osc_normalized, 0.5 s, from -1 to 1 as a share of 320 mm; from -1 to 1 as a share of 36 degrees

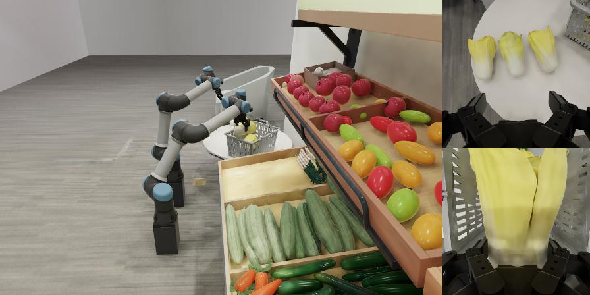R 533 284 253, 6 6 -100, 72 -70 0, 70. L 400 775 348, 43 8 -90, -6 -99 -12, 85. Camera 304 -1731 1091, 3 90 -44, 100 -4 0

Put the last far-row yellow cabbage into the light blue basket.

[0.030, 0.048, -0.032, 0.037, -0.001, 0.004, 0.29, 0.000, 0.000, 0.000, 0.000, 0.000, 0.000, -1.00]
